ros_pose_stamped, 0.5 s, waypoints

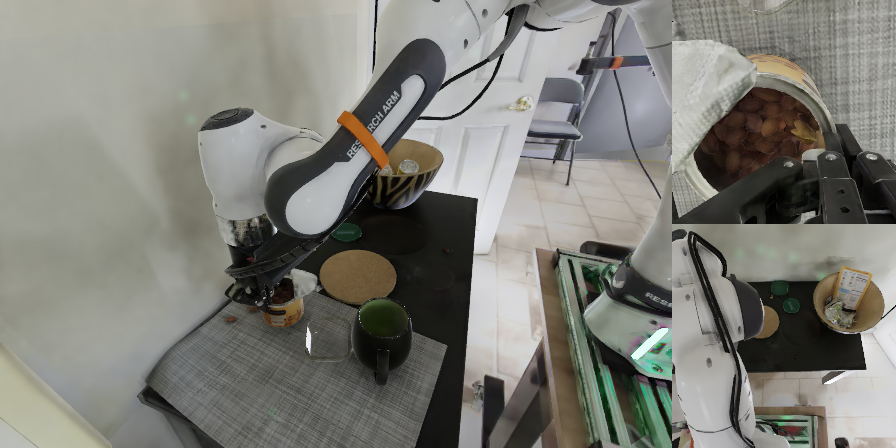R 620 242 85, 1 -1 -100, 19 98 -1, 5. Camera 320 563 540, 35 -75 -56, -91 -41 -2
pose: {position: {x: 0.6203, y: 0.2420, z: 0.0847}, orientation: {x: 0.093, y: 0.996, z: -0.005, w: 0.007}}
gripper: {position: 0.0047}

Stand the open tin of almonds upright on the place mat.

pose: {position: {x: 0.6154, y: 0.2420, z: 0.0828}, orientation: {x: 0.096, y: 0.995, z: -0.001, w: 0.001}}
gripper: {position: 0.0000}
